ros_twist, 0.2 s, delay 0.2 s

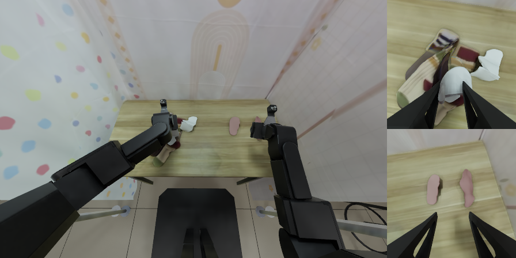R 506 -281 125, 55 -8 -83, -14 -99 1, 61. L 552 155 91, 43 8 -90, 15 -99 -1, 42. Base. Camera 220 23 629, 50 0 -87, 1 -100 0

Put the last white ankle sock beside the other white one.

right_twist: {linear: {x: 0.000, y: 0.000, z: 0.000}, angular: {x: 0.00, y: 0.00, z: 0.00}}
right_gripper: {position: 0.062}
left_twist: {linear: {x: -0.109, y: -0.096, z: 0.106}, angular: {x: 0.00, y: -0.18, z: -0.35}}
left_gripper: {position: 0.036}
cmd_vel: {linear: {x: 0.000, y: 0.000}, angular: {z: 0.00}}
